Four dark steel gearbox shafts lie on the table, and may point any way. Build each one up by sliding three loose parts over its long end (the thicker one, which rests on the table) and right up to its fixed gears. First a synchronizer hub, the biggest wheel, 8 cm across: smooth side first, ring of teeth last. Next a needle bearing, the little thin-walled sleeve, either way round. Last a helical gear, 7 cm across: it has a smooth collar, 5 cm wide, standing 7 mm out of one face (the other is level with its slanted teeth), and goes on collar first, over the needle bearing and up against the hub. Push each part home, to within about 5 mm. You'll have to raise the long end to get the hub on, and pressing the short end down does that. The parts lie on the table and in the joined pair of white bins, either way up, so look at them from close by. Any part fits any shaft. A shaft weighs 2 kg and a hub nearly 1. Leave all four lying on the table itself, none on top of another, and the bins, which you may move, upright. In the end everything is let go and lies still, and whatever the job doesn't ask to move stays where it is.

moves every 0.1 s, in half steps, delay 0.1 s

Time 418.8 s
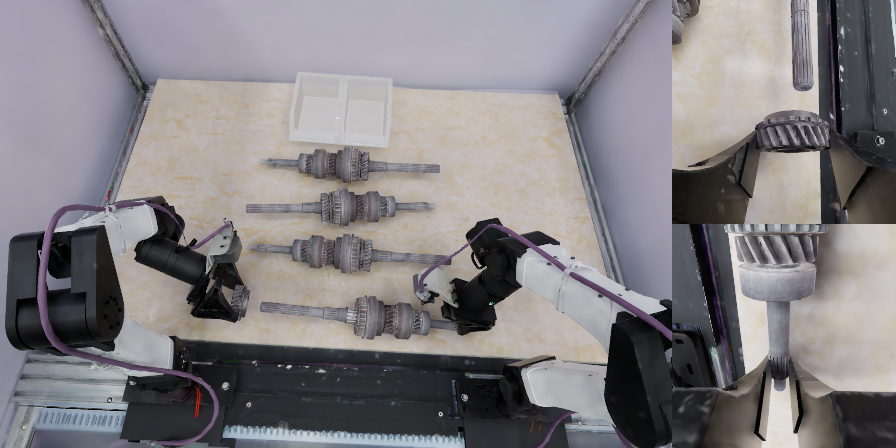C562 R563703301459589478503526597017 L458691309582552478499461408067

R498496497495506496490 L527474486494492480490
R498496497495506496490 L523476492496492483490
R498496497495506496490 L517480496495494486490
R498496497495506496490 L512484499496494491490
R498496497495506496490 L507492500497496495490
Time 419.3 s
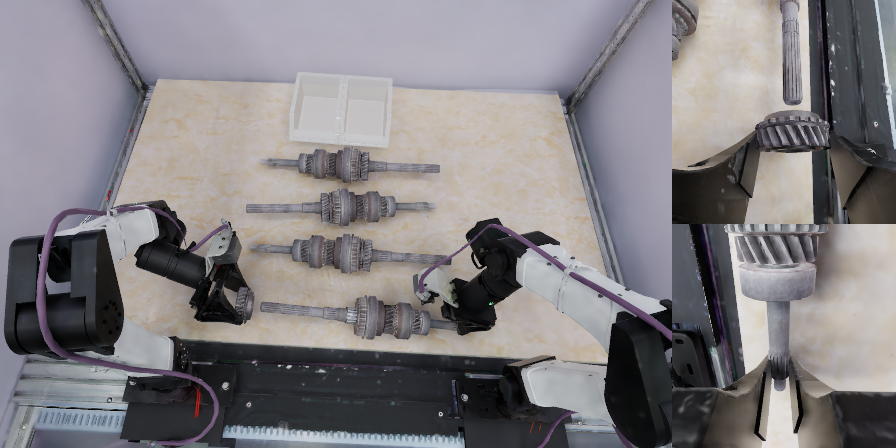C562 R563703301459589478503526597017 L461688308587545479499460408067

R498496497495506496490
R498496497495506496490
R498496497495506496490
R498496497495506496490
R498496497495506496490
R498496497495506496490
R498496497495506496490
R498496497495506496490
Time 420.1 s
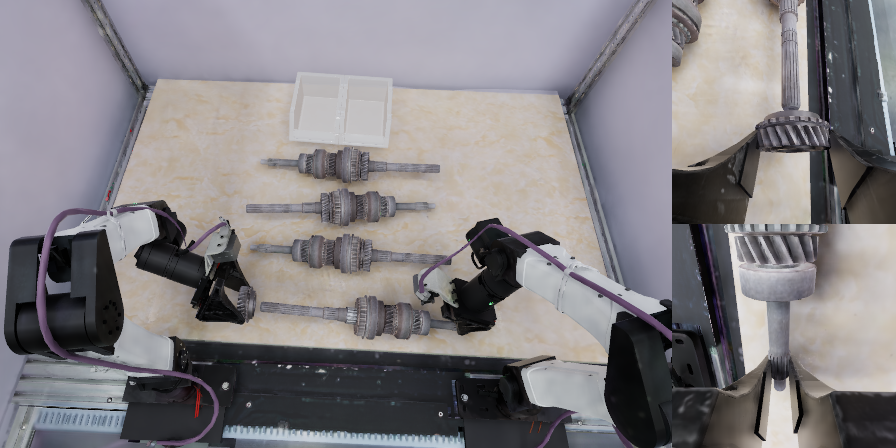C562 R563703301459589478503526597017 L462688308588544480499459409067

R498496497495506496490 L497502502
R498496497495506496490
R498496497495506496490 L499502503
R498496497495506496490 L501504502
R498496497495506496490 L504504502
R498496497495506496490 L507504503501502502490
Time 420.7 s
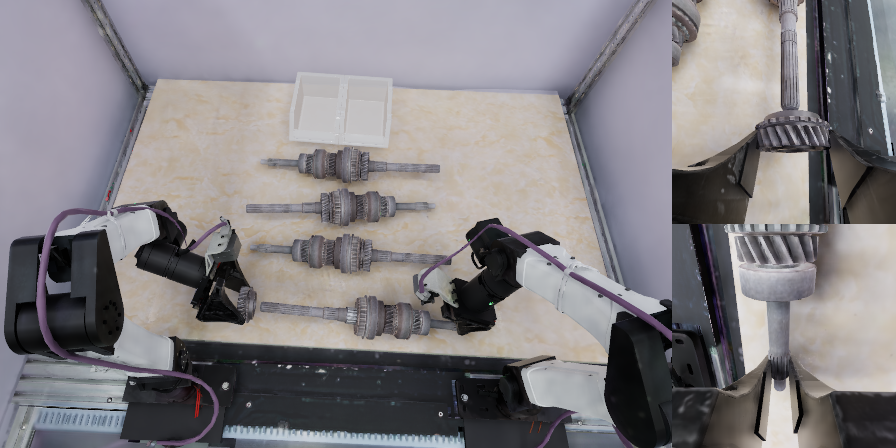C562 R563703301459589478503526597017 L462688308588544479499458409067

R498496497495506496490 L507504503
R498496497495506496490 L508502504
R498496497495506496490 L509502506
R498496497495506496490 L513502508500500500490
R498496497495506496490 L517502508
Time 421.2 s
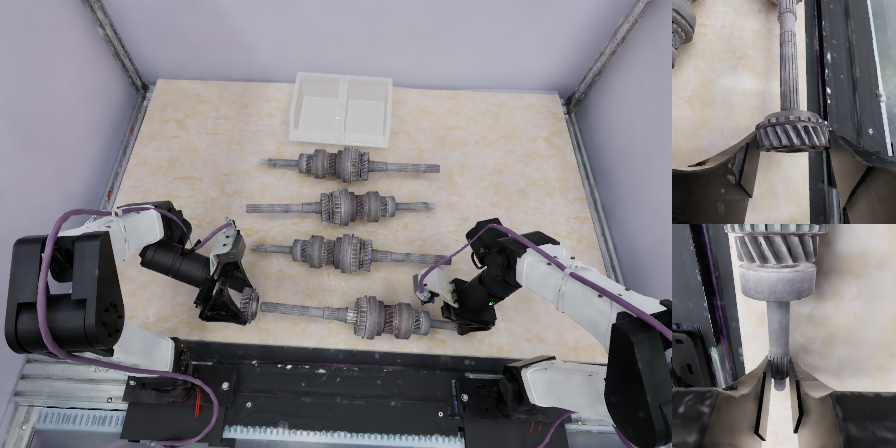C562 R563703301459589478503526597017 L463688307587545477498457410067

R498496497495506496490 L520502508501500497490
R498496497495506496490 L519500511
R498496497495506496490 L520498508501500494490
R498496497495506496490 L521498505501502494490
R498496497495506496490 L521496505501502494490
